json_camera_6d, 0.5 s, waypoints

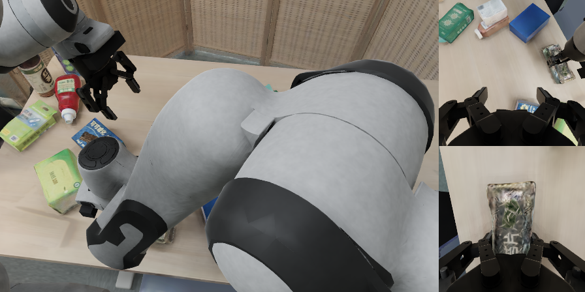R -197 191 821, 0 55 83, 16 -82 54, 54. L -220 -99 783, 38 65 65, -46 75 -48, 85. Camera 812, 0 -55 -84
{"right": {"position": [-0.197, 0.191, 0.821], "rotation": [-0.987, -0.137, 0.088, 0.163, -0.823, 0.544], "gripper": 0.054}, "left": {"position": [-0.220, -0.099, 0.783], "rotation": [0.804, 0.112, -0.584, -0.455, 0.748, -0.484], "gripper": 0.085}}

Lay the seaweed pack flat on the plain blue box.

{"right": {"position": [-0.197, 0.189, 0.815], "rotation": [-0.984, -0.148, 0.100, 0.179, -0.825, 0.536], "gripper": 0.014}, "left": {"position": [-0.219, -0.099, 0.783], "rotation": [0.804, 0.112, -0.584, -0.456, 0.747, -0.484], "gripper": 0.085}}
